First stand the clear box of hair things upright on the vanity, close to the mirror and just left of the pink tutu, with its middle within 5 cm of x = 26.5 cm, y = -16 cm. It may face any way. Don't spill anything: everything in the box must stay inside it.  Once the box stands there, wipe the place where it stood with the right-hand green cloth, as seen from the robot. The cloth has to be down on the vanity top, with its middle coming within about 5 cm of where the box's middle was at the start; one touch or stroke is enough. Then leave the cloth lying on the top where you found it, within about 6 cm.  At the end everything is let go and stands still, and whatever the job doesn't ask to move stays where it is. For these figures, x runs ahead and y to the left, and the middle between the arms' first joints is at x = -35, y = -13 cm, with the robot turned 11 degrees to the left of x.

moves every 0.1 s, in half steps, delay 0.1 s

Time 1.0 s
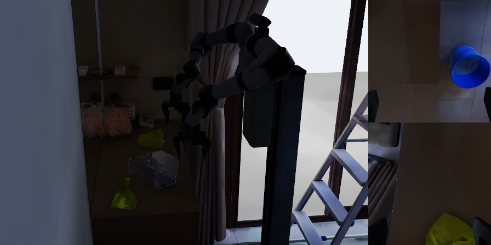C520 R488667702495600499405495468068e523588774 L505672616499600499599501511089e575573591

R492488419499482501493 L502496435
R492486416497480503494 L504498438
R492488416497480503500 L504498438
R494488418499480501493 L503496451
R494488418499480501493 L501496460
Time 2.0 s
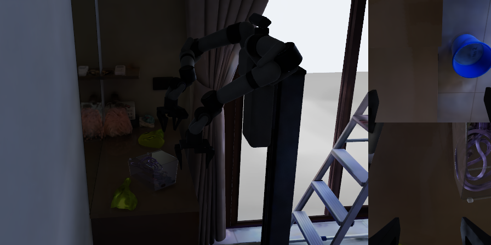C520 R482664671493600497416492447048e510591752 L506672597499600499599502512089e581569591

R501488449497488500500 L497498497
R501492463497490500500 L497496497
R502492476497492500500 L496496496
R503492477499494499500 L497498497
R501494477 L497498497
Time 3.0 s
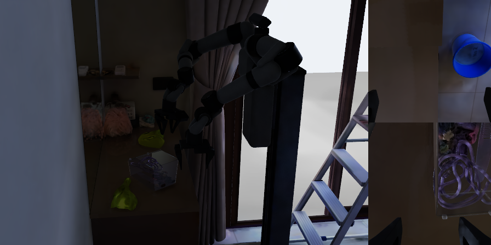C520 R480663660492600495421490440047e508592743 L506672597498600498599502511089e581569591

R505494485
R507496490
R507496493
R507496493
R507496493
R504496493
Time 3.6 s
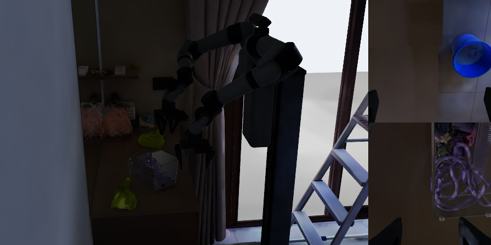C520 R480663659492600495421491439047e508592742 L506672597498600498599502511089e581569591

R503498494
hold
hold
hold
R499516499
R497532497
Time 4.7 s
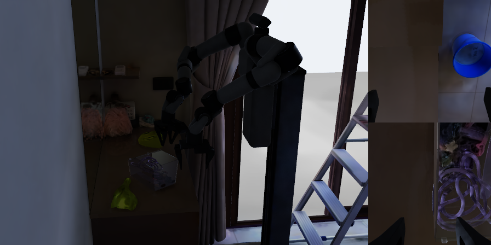C520 R480675657493600496422492437041e508599739 L506672597498600498599502511089e581569591

R494564494499500501492
R501564499501500499494
R502550496500500500492
R499542496
R501528499500500500484
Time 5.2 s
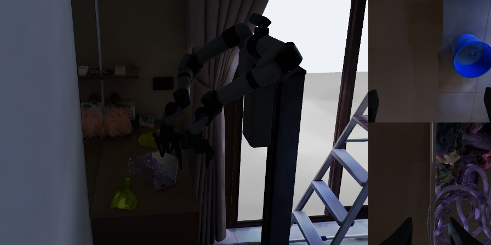C520 R478687656492600495422491437028e508606736 L506672597498600498599502511089e581569591

R501514501500500500486
R500504500499498501479
R499504499499498501487
R499492501
R500480500
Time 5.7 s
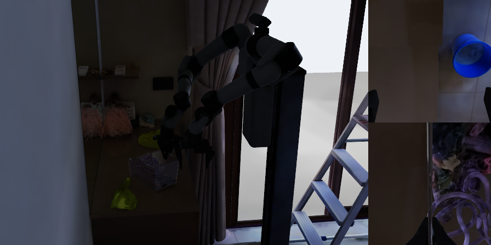C520 R479690655493600495423491437003e508607736 L506672597498600498599502511089e581569591

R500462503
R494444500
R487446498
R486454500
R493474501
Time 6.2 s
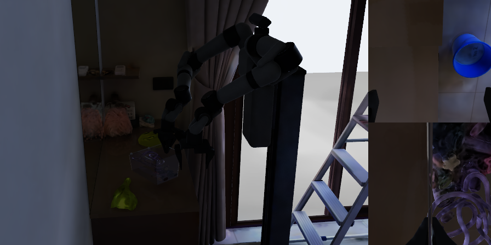C520 R479681655493600494424491436003e508603737 L506672597498600498599502511089e581569591

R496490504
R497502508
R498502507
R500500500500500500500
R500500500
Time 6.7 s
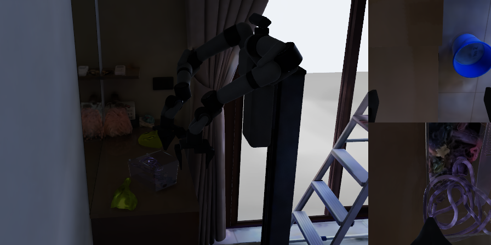C520 R478679655492599494424490436000e508602737 L506672597498600498599502511089e581569591

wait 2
R501502499500500500534
R503502500501500499534
R503510500501500499526
R501518501501500499507
R500536497
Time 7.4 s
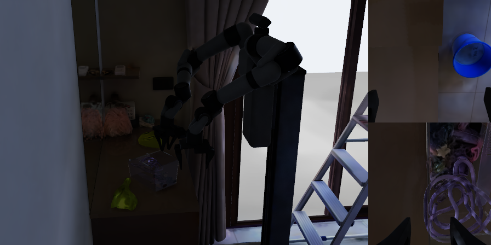C520 R478679655492600494424490436032e508602737 L506672597498600498599502511089e581569591

R499550496
R502550493500498500495
R502542493499498501495
R502524493499498501482
R502512496500498500486
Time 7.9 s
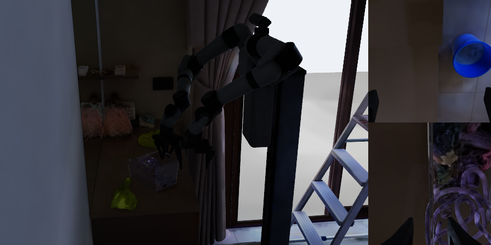C520 R478689655493600495423491437024e508607735 L506672597498600498599502511089e581569591

R500502494499498501479
R499502496499498501487
R500490497
R500478497
R501460499
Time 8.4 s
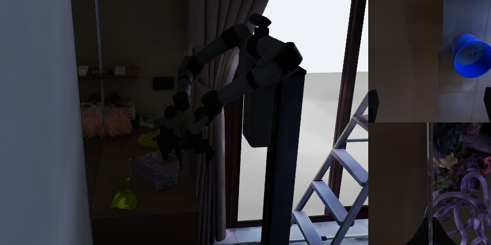C520 R478690655493600495423491436003e508608735 L506672597498600498599502511089e581569591

R494442497
R487444495
R487452495
R493472498
R493486498
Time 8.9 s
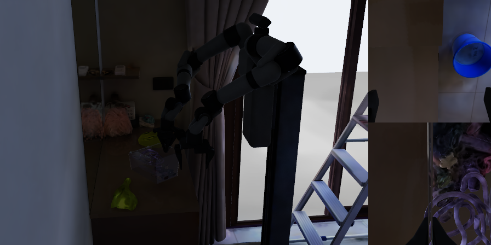C520 R479681654493600495424491435003e508603736 L506672597498600498599502511089e581569591

R493490498
R492490497
R492490497
R492490497
R493492498
R496496498
hold
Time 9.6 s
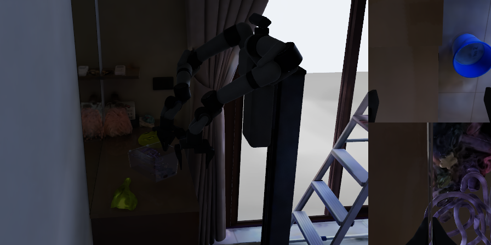C520 R478680655493600495424491436003e508602737 L506672597498600498599502511089e581569591

hold
R493498513500504500497
R484498524500508500497
R470500547500516500497
R462502561500520500497
R472502546500516500497
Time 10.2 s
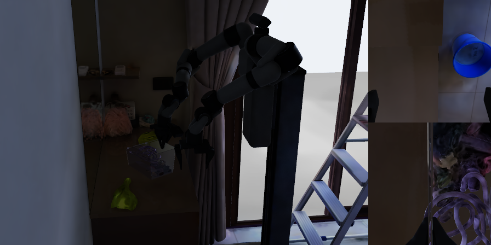C520 R475679660493600495419491441003e508601740 L506672597498600498599502511089e581569591

R472502543500516500497
R472502546500516500497
R465502553499518501497
R462506564500520500497
R463504563500520500497
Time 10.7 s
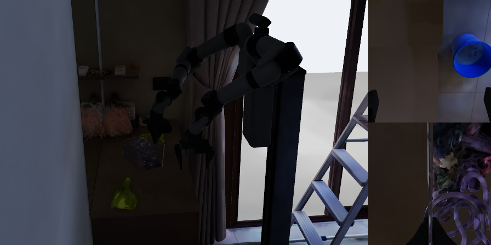C520 R466679673492600497411491454003e509600748 L506672596498600498599502511089e581569591

R464504558500520500497
R463504560499520501497
R460504563500522500497
R462506564500520500497
R463506563500520500497
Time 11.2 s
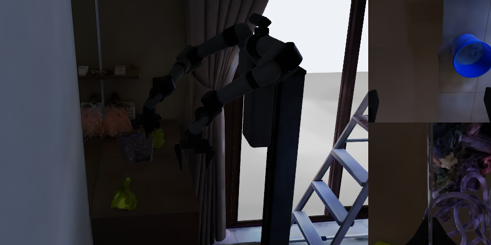C520 R457678688491600498405491470003e511600754 L506672596498600498599502511089e581569591

R463506563500520500497
R464506558500520500497
R463506560500516500497
R462506564500516500497
R466506560500512500497
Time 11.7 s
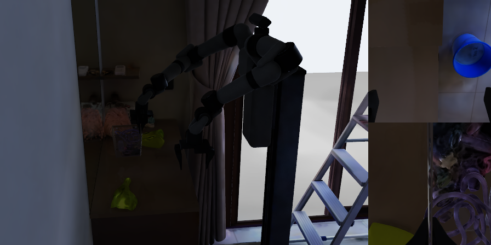C520 R448678702491600499401491487003e512600759 L506672596498600498599502511089e581569591

R470518553
R470532553
R482550536
R491558520
R500548503
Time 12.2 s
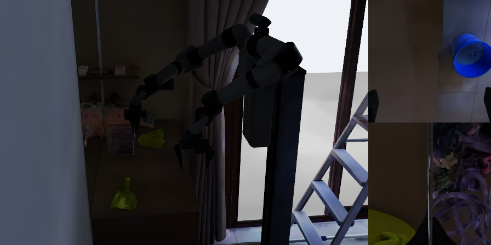C520 R440684715491600500401491492003e513602761 L506672596498600498599502511089e581569591

R502532493
R497514489
R496508493
R499506496500498500521
R499504499500498500521
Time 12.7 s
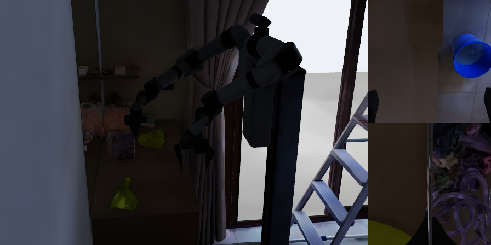C520 R440690715492600500401492491004e513605760 L506672596498600498599502511089e581569591

R501492499500498500519
R507482499500498500505
R511460500500498500506
R513444505501500499505
R514438509503500497507
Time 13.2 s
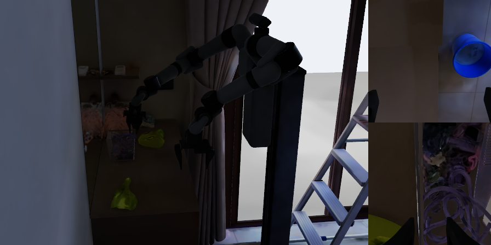C520 R439682714489599499401489491027e513602761 L506672596498600498599502511089e581569591

R515438507502500496505
R514456506502500496505
R513474507
R513496505
R513510505
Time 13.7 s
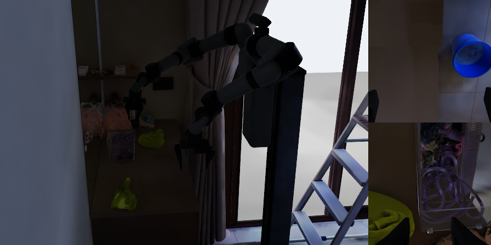C520 R440667714488599499401488491034e514593764 L506672596498600498599502511089e581569591

R511514506
R513516505
R511516506
R511514506
R508510503
R506508503
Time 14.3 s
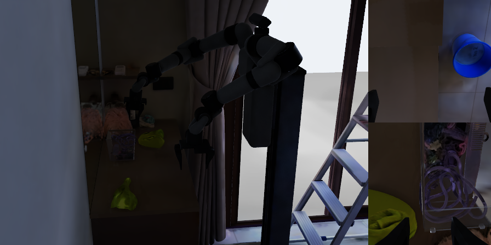C520 R441668715489599500401489491034e515593764 L506672596498600498599502511089e581569591

R504506502
R503504500
hold
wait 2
R510504513500500500507
R516508529500500497507
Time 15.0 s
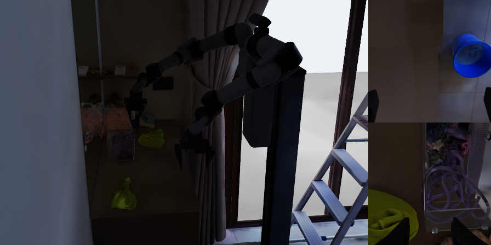C520 R442668715490600500401490490035e515593765 L506672596498600498599502511089e581569591

R524514552500502497518
R529516563500502497515
R527516554501500499508
R525518553501500499514
R527518554499500499514
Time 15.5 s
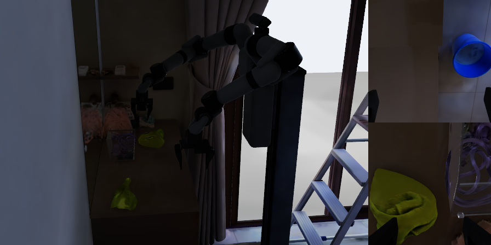C520 R449672727494600501400494492056e521592773 L506672596498600498599502511089e581569591

R530520557499500499509
R528524564501502499512
R531526559500502497512
R528526556500500497507
R525524553500500500509
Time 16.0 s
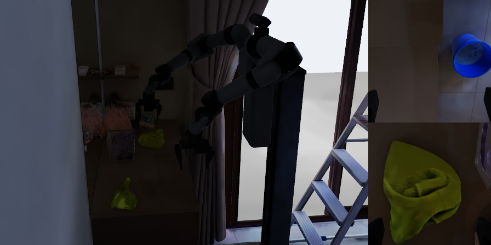C520 R457678742498600501400498494077e528590781 L506672596498600498599502511089e581569591

R520520542500500500509
R518516530499500499506
R511512523
R508512520
R505508511
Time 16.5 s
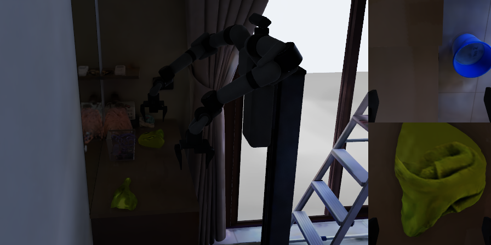C520 R462683751499600501400499494085e532590785 L506672596498600498599502511089e581569591

R504506507
R501504507
R503504509
R504504507
R504504507500500500500
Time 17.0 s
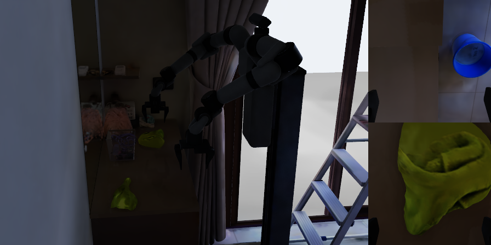C520 R463685754500600501400500495085e534590786 L506672596498600498599502511089e581569591

R501504504
R501504504
hold
hold
hold
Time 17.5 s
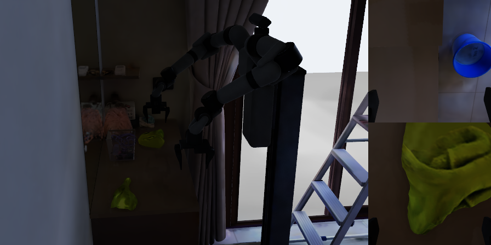C520 R464685755500600501400500495085e534590786 L506672596498600498599502511089e581569591

R496498498
hold
hold
hold
R497516500
R497532500500500503500
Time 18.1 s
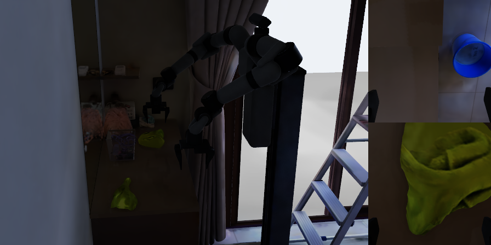C520 R464686755500600501400500494085e534590786 L506672596498600498599502511089e581569591

R500556500500502506500
R499570496498500507500
R500564497
R500552497500500503500
R493536496
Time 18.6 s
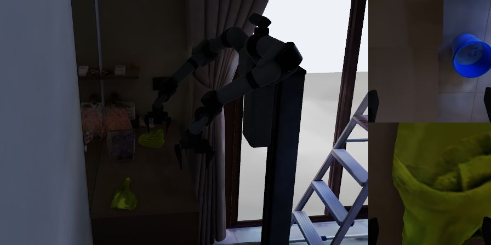C520 R465700755497600500400497495085e533597785 L506672596498600498599502511089e581569591

R493532496
R503526497500500500460
R509518497500500500460
R514516498500500497460
R513514499502500496460
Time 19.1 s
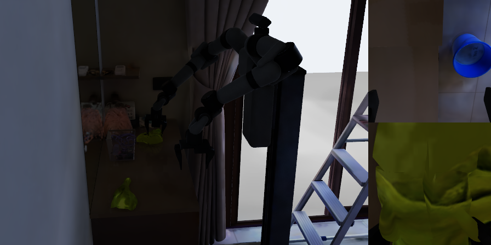C520 R462703755491600500401491495057e532600784 L506672596498600498599502511089e581569591

R514514500500500494460
R517518500500500494467
R517518500502500496471
R517518500502500496472
R517518500500500494472
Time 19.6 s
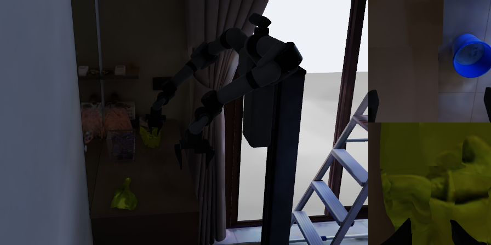C520 R461702755490600500401490495028e532600784 L506672596498600498599502511089e581569591

R517518498
R517500500502500493490
R517482500500500492490
R517458500500500489490
R506434503502500490490
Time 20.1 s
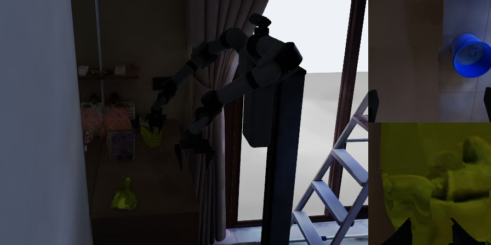C520 R464701754495600500400495494028e532599785 L506672596498600498599502511089e581569591

R490428504502500496490
R484434504501502499490
R489462503
R490480501
R491488503
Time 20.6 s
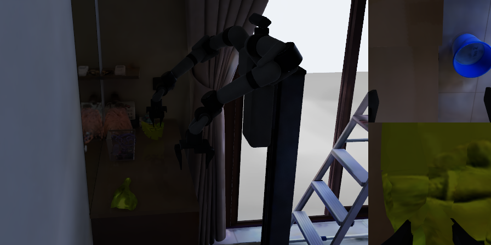C520 R465691755500600500400500494028e533593786 L506672596498600498599502511089e581569591

R493488501
R493488501
R493488501
R492490500
R494492500
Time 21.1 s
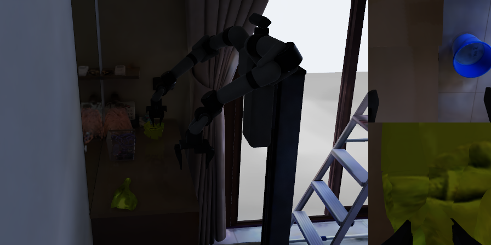C520 R464691755500600500400500495028e533592786 L506672596498600498599502511089e581569591

R497496500
hold
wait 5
R503502480500500500508
R504500460
R506500434
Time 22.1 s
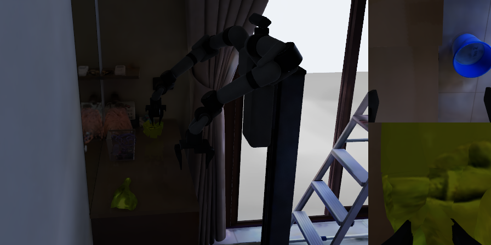C520 R464689754499600501400499497028e533593785 L506672596498600498599502511089e581569591

R509502420
R512504420
R509504420
R508502421
R509502417
